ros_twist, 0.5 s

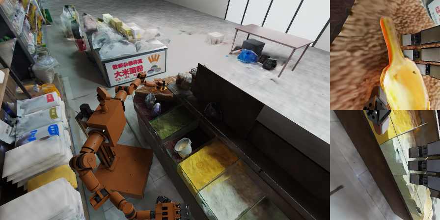R 684 -487 244, 9 28 -96, -78 61 11, 81, tips -132 -43 139, -182 -132 129, -161 -164 127, -137 -191 114. L 269 1081 109, 17 -26 -95, -85 44 -28, 59, tips -129 50 137, -177 143 113, -127 149 125, -97 170 117. Base. Head 51 38. Camera 667 -812 1517, -13 71 -69, 98 17 0

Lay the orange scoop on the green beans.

right_twist: {linear: {x: 0.000, y: 0.000, z: 0.000}, angular: {x: 0.00, y: 0.00, z: 0.00}}
right_gripper: {position: 0.080}
right_thumb: {thumb_x: 0.000, thumb_y: 0.000, thumb_z: 0.000}
right_index: {index_x: 0.000, index_y: 0.000, index_z: 0.000}
right_middle: {middle_x: 0.000, middle_y: 0.000, middle_z: 0.000}
right_ring: {ring_x: 0.000, ring_y: 0.000, ring_z: 0.000}
left_twist: {linear: {x: 0.001, y: -0.001, z: 0.055}, angular: {x: 0.00, y: 0.00, z: 0.00}}
left_gripper: {position: 0.057}
left_thumb: {thumb_x: 0.000, thumb_y: 0.000, thumb_z: 0.000}
left_index: {index_x: 0.000, index_y: 0.000, index_z: 0.000}
left_middle: {middle_x: 0.000, middle_y: 0.000, middle_z: 0.000}
left_ring: {ring_x: 0.000, ring_y: 0.000, ring_z: 0.000}
cmd_vel: {linear: {x: 0.000, y: 0.000}, angular: {z: 0.000}}
head: {pan: 0.00, tilt: 0.00}
